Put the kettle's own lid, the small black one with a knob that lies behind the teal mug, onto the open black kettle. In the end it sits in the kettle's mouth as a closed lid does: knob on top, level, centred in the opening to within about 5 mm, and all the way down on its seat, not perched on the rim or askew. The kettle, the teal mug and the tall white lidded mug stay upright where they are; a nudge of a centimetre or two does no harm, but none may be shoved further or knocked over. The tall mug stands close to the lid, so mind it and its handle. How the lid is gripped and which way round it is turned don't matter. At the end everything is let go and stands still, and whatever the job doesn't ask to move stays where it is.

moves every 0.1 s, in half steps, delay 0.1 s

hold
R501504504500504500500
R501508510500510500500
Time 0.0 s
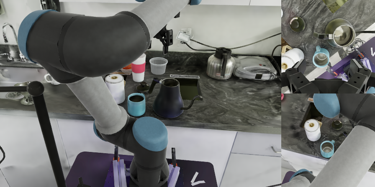C532 R517586467500600499568500426085

R502514517500516500500
R502522524500524500500
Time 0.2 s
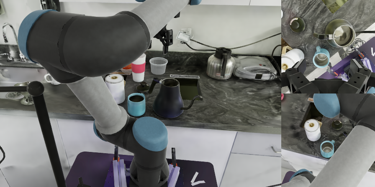C532 R517586468500600500566500425085

R502530530500532500500
R500538537498538501500
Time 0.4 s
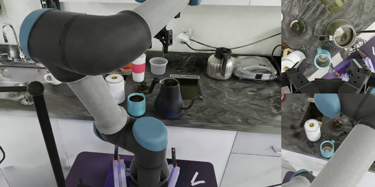C532 R518587469500600500562500422085

R500546543498544501500
R499552548498550501500
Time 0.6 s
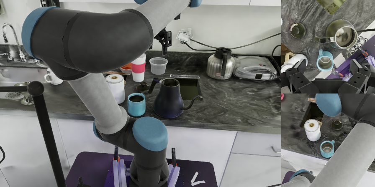C532 R518589472500600500555500417085

R497560552498556501500
R494564555498562501500
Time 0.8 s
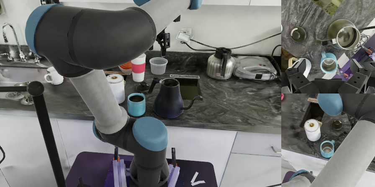C532 R518592475500600500546500411085

R494570558500566500500
R490574559500568500500
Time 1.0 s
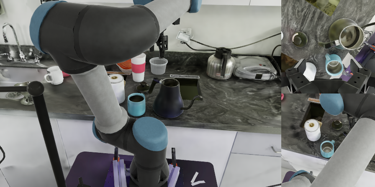C532 R518595478500600500534500406085

R488578560500572500500
R486582560498574501500
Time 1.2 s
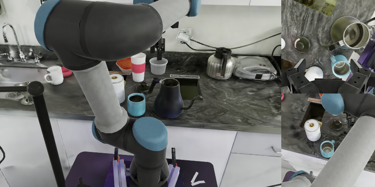C532 R517599482500600501520501402085

R483586560498576501500
R480590559498578501500
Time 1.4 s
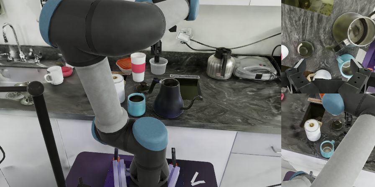C532 R516605487500600501501501400085

R477592556498578501500
R475592553498578501500
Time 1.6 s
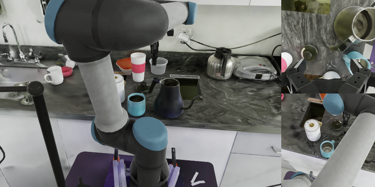C532 R516609490500600501488501401085

R472592550498578501500
R469592547498578501500
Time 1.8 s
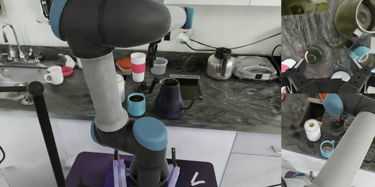C532 R514614493500600501472501404085

R467592544498576501500
R466590540498574501500
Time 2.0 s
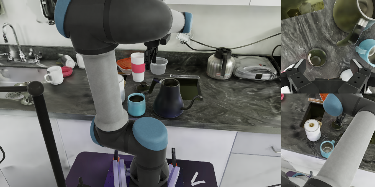C532 R513619496500600501457501410085

R468588536498570501500
R466584532498568501500
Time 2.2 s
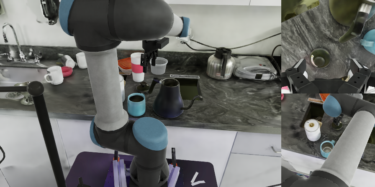C532 R511624499500600501444501417085

R468580527497564500500
R468576525497560500500
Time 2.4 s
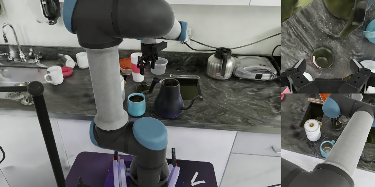C532 R509629501500600501433501426085

R470570520497554500500
R473564515498548501500
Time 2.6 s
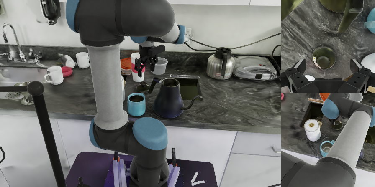C532 R507633502500600501424500435085

R475556511498542501500
R478548508500534500500
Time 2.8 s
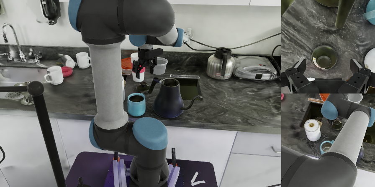C532 R506636504500600501418500443085

R483540504498528501500
R486530502498520501500
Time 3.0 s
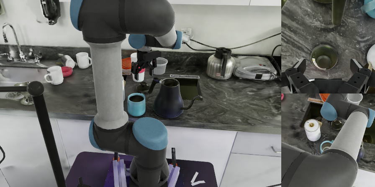C532 R505638504500600501414501449085

R492522499498512501500
R493516498497508500500
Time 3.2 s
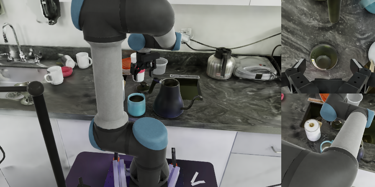C532 R504640505500600501412500452085

R495512497
R496510495
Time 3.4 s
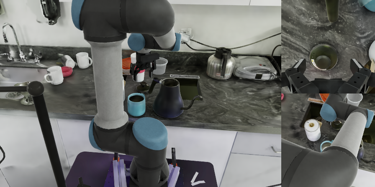C532 R504640505500600501412500453085

R496508495
R497506497
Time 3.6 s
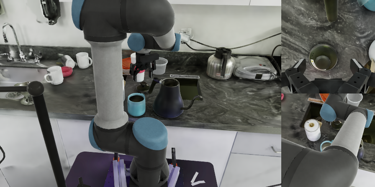C532 R504641505500600500411500454085

R499504496
hold
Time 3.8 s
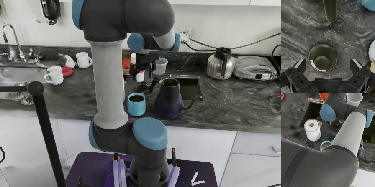C532 R504641505500600500411500454085

hold
hold
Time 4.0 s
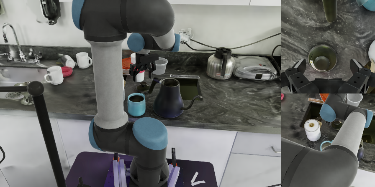C532 R503641504500600499411500454085

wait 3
R503504513501500502476
R504510523503500500476
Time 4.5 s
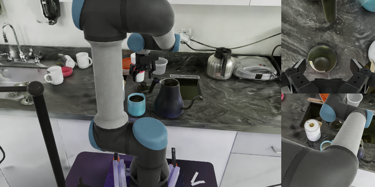C532 R503641504500600499411500454085

R505510525503500500476
R506516532
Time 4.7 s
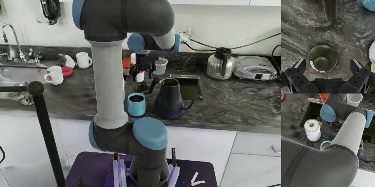C532 R504642505500600500411500454074

R506520534500500500487
R506518532
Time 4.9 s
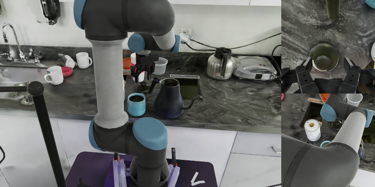C532 R504643507500600500411500454061

R505524527
R504530523
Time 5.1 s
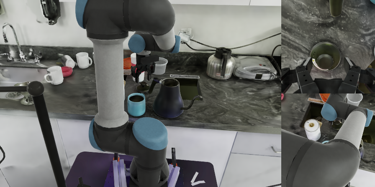C532 R504645508500600499411500454061

R503526519
R502530514
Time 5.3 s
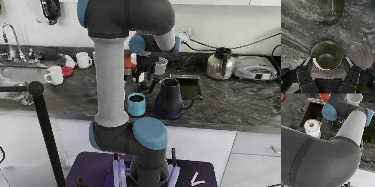C532 R505646509500600499411500454061

R501530510
R499530508
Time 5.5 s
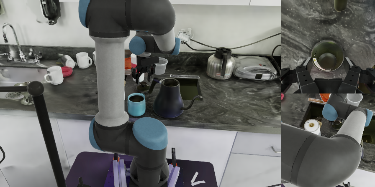C532 R505648510500600499411500454061

R500528506
R498522504
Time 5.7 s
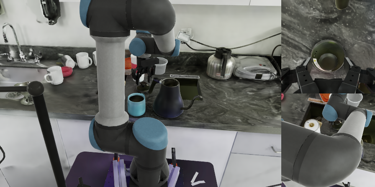C532 R505650510500600499411500454061

R500518503
R498512501502500499460
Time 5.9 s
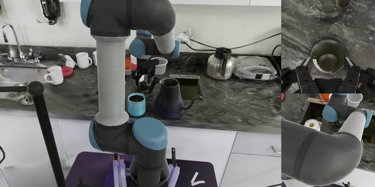C532 R505651510500600500411500454061

R498508501500500500460
R498506501500500500460
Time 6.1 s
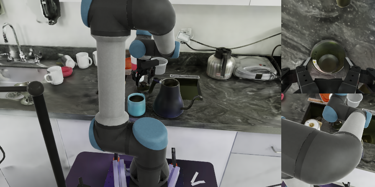C532 R505651510500600500411500454061

R498504501
R498502501500500500460
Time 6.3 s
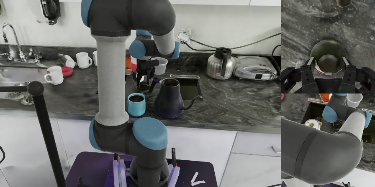C532 R505652510500600500411500454035

R498502501500500500465
R498498501500500500464
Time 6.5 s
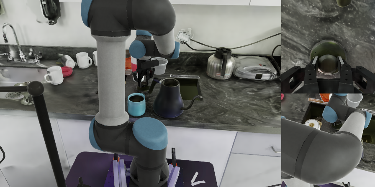C532 R505652510500600500411500454035

R498498501500500500464
hold
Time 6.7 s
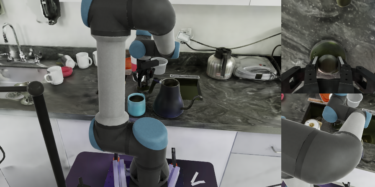C532 R505652510500600500411500454035

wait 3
R500492500
R500486497
R506478492
R510468487
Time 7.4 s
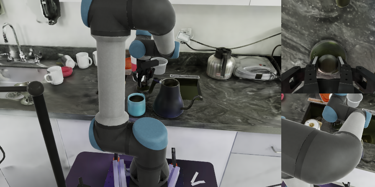C532 R505651510500600499411500454035

R511468488
R514464483
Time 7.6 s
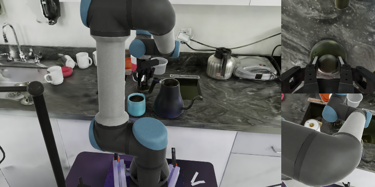C532 R505650509500600499411500454035

R516462481
R517460477
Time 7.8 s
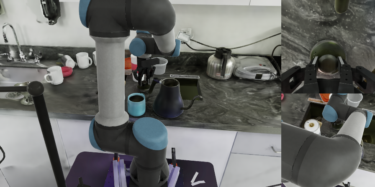C532 R506648508500600499411500454035

R519460476
R517462477
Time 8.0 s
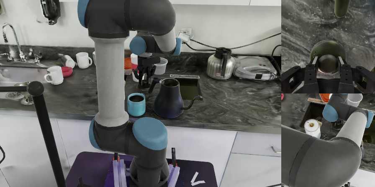C532 R507645507500600499411500454035

R517460477
R516458478
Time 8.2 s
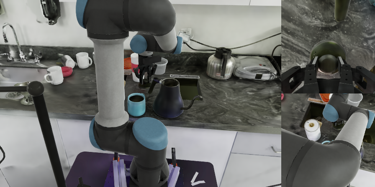C532 R507643506500600499411500453035

R514456480
R514454480
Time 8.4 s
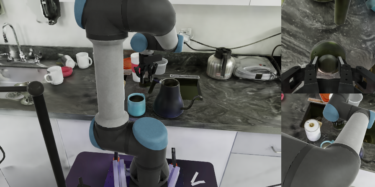C532 R508641504500600499411500453035

R513456484
R514454485
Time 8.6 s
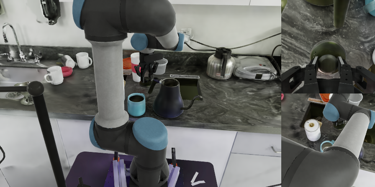C532 R509639503500600499411499453035

R512452487
R512448490
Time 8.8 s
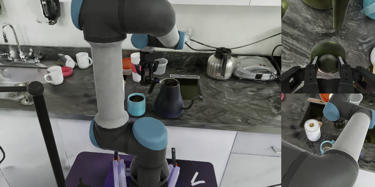C532 R509637502500600499411499453035

R512446490
R511450491
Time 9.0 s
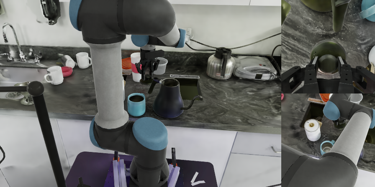C532 R510634501500600499411499453035

R511450491
R511450491
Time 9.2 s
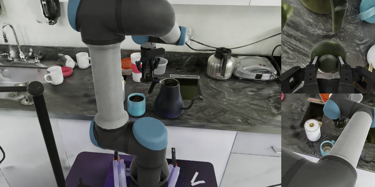C532 R510631501500600499411499453035

R512448490
R512446490
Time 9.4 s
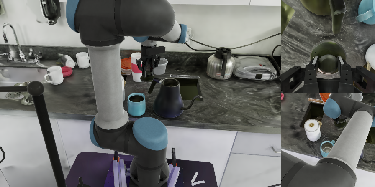C532 R511628500500600499411499453035

R511450491
R512450490
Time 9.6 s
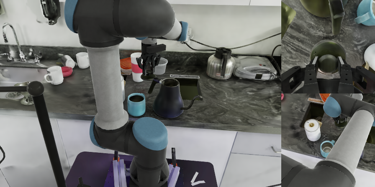C532 R511626499500600499411499453035

R512450490
R512448487
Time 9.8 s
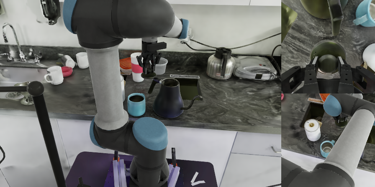C532 R511623499500600499411499453035

R514448485
R512452487
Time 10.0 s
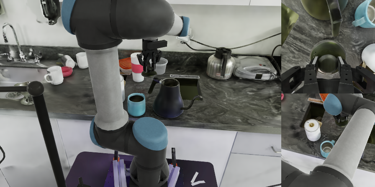C532 R512621498500600499411499453035

R515454484
R516454481
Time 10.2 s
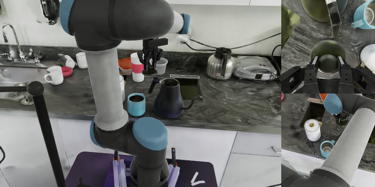C532 R513618497500600499411499453035

R519454479
R520454477
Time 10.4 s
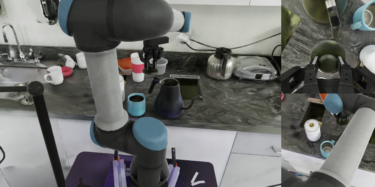C532 R513616496500600499411499453035

R519458479
R520462475
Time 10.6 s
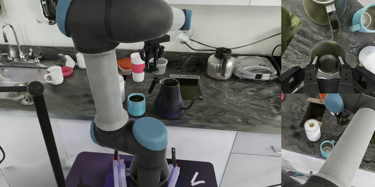C532 R514614494500600499411499453035

R521466472
R524468469
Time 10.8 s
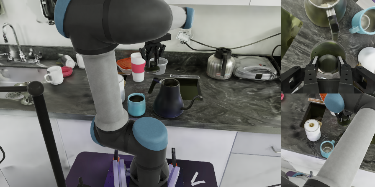C532 R515612493500600499411499453035

R525470465
R524472466
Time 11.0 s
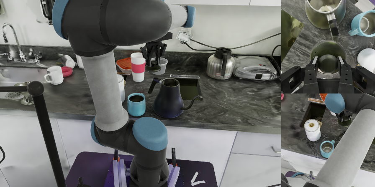C532 R517610491500600499411500453035

R524480466
R522484465
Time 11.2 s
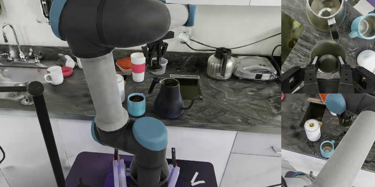C532 R518608489500600499411500453035

R522490465
R522492465
